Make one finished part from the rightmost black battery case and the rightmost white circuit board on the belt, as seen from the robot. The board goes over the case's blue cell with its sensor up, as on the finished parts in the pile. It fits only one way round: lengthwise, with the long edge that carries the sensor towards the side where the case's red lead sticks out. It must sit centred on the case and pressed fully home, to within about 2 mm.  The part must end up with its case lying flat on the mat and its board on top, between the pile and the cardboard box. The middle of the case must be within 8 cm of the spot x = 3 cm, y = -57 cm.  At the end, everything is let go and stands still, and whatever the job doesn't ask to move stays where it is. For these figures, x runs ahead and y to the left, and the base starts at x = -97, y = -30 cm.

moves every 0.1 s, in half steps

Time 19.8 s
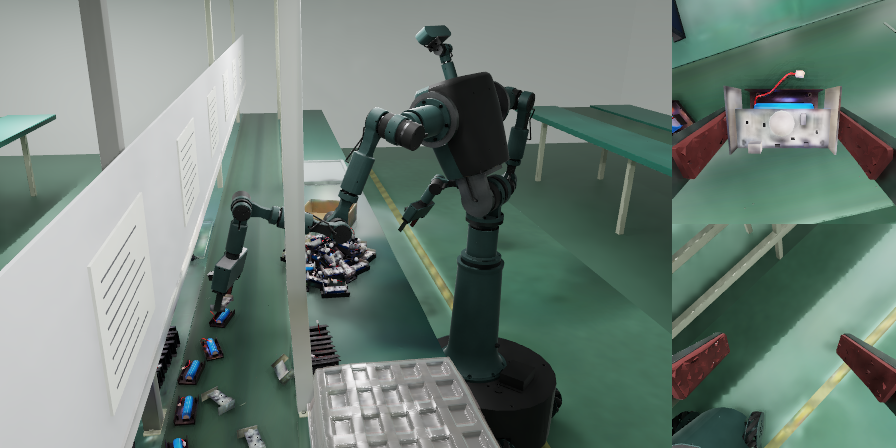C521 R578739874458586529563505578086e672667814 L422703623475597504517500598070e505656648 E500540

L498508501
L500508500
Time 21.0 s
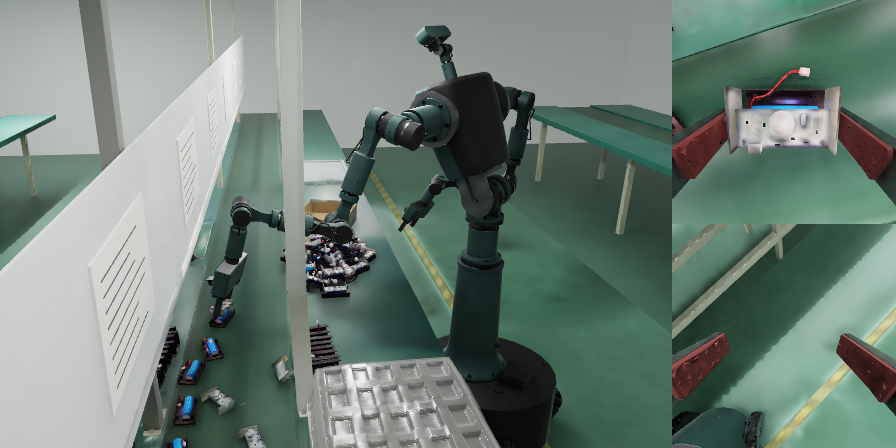C521 R578739874458586529563505578086e672667814 L421707623474597504517500599070e505656647 E500540

L500504500
L500504500
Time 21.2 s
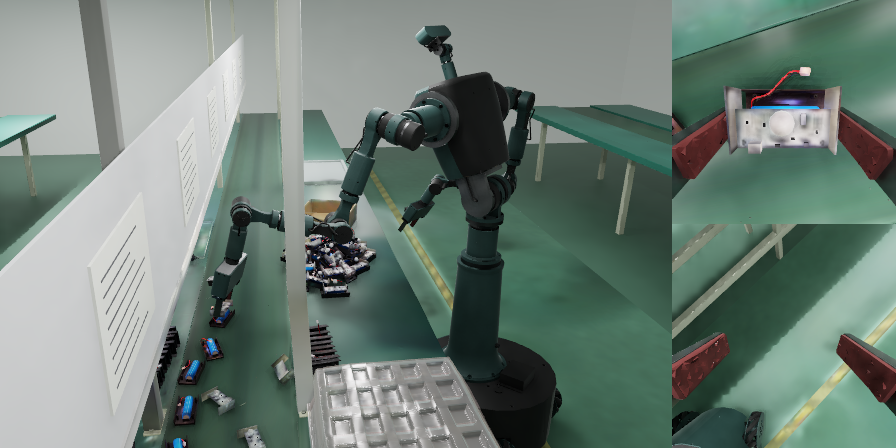C521 R578739874458586529563505578086e672667814 L421707623474597504517500599070e506656647 E500540

L500506500
L500506500
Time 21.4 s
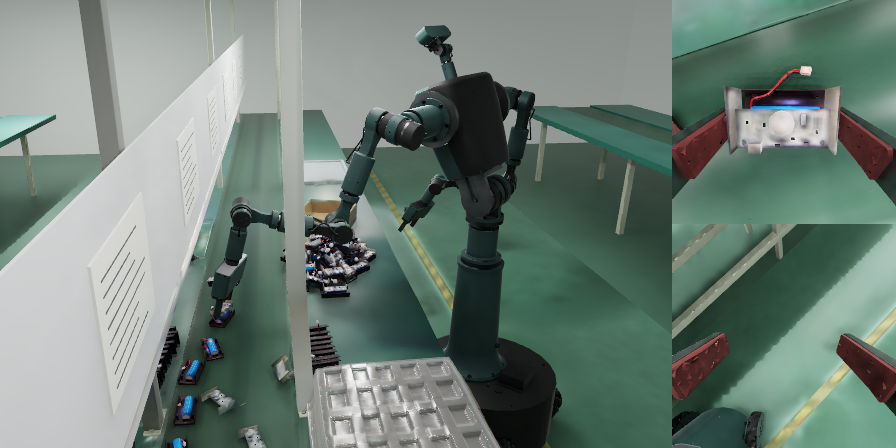C521 R578739874458586529563505578086e672667814 L421708623474597504517500599070e506656647 E500540

L500504500
hold
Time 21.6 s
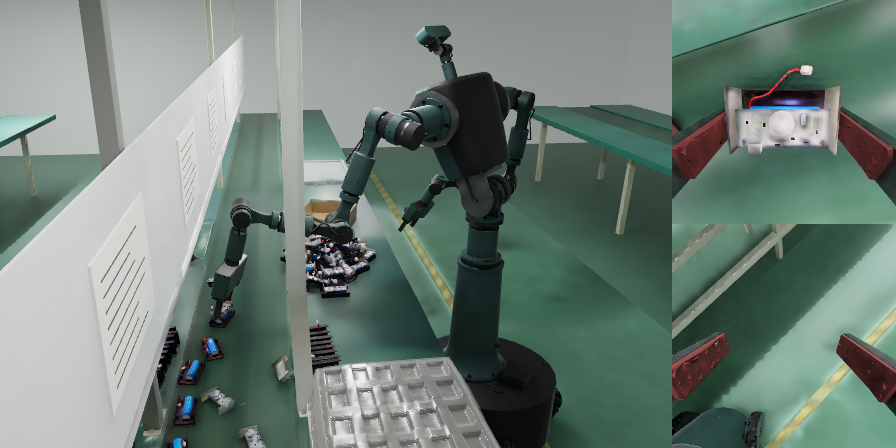C521 R578739874458586529563505578086e672667814 L421708623474597504517500599070e506657648 E500540

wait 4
L503504500
L501508502
